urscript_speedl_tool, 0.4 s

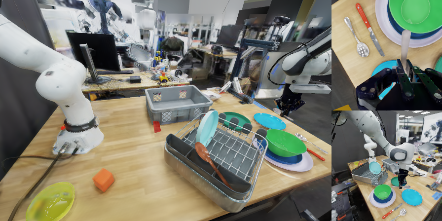R 653 396 589, 4 98 -19, -98 8 20, 14. Camera 527, 1 55 84, 100 -3 0

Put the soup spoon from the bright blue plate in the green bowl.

speedl(in_tool([0.108, 0.029, 0.015, 0.09, 0.19, -0.38]), a=5)
rq_move(255)
